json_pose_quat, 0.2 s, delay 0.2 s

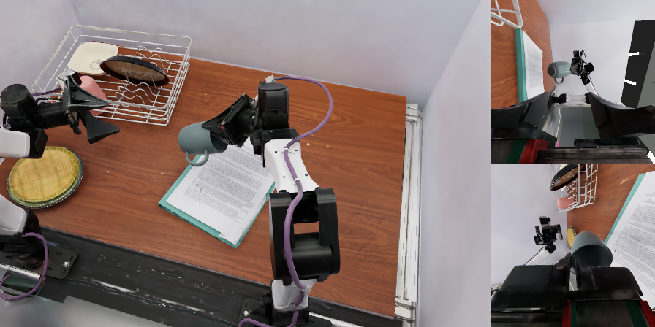R 336 -42 220, 41 83 -38, 3 -43 -90, 7. L 302 199 220, 51 -86 1, -3 0 100, 86. Camera -241 -282 945, 56 15 -82, 26 -97 0
{"right": {"position": [0.336, -0.042, 0.220], "rotation": [0.526, -0.824, 0.099, -0.186], "gripper": 0.007}, "left": {"position": [0.302, 0.199, 0.220], "rotation": [0.684, 0.680, 0.175, 0.198], "gripper": 0.086}}

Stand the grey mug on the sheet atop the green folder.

{"right": {"position": [0.329, -0.057, 0.202], "rotation": [0.353, -0.912, 0.046, -0.202], "gripper": 0.000}, "left": {"position": [0.300, 0.199, 0.214], "rotation": [0.685, 0.681, 0.190, 0.177]}}
